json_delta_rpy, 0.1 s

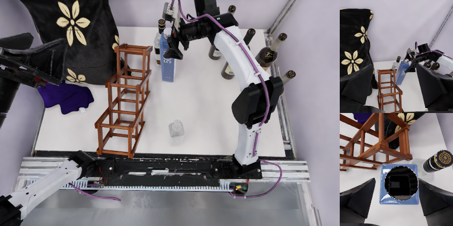R 447 -11 244, 13 87 -48, 99 -14 2, 84. L 208 219 547, 94 -29 19, -33 -92 21, 84. Camera -32 -23 830, 33 0 -94, 1 -100 0

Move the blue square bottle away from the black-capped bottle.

{"right": {"position": {"x": -0.4, "y": -0.1, "z": -1.2}, "rotation": {"roll": 0.0, "pitch": 0.1, "yaw": -0.1}, "grip": 0.95}}
